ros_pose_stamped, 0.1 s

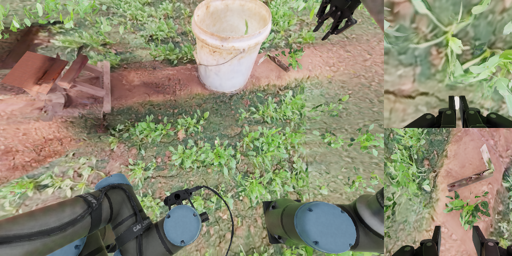R 645 -508 248, -4 8 -100, 92 39 -1, 45. L 8 11 14, -5 -7 -100, 34 -94 5, 10. Camera 63 18 752, 39 -4 -92, -5 -100 2
right_pose: {position: {x: 0.6445, y: -0.5083, z: 0.2481}, orientation: {x: -0.553, y: -0.832, z: -0.022, w: 0.038}}
right_gripper: {position: 0.0447}
left_pose: {position: {x: 0.0078, y: 0.0108, z: 0.0144}, orientation: {x: 0.984, y: 0.171, z: -0.031, w: 0.029}}
left_gripper: {position: 0.0095}

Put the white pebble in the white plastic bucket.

right_gripper: {position: 0.0455}
left_pose: {position: {x: 0.0086, y: 0.0107, z: 0.0364}, orientation: {x: 0.985, y: 0.169, z: -0.030, w: 0.029}}
left_gripper: {position: 0.0002}
